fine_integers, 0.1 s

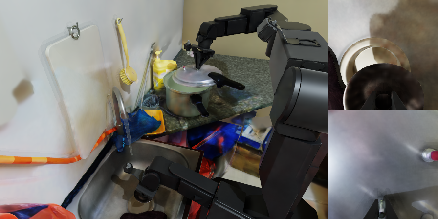R 320 -332 225, 15 19 -97, 71 -70 -3, 7. L 397 213 -60, 35 -4 -94, -7 -100 2, 15. Camera 173 662 656, 25 -78 -57, -95 -31 0
31976,-33217,22538,-27765,-11499,-3151,669,39655,21296,-6020,30629,-969,5512,1468

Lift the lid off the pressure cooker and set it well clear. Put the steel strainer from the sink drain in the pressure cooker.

30919,-34929,24770,-27904,-11321,-3955,0,39276,20883,-2426,30175,-1411,6822,0
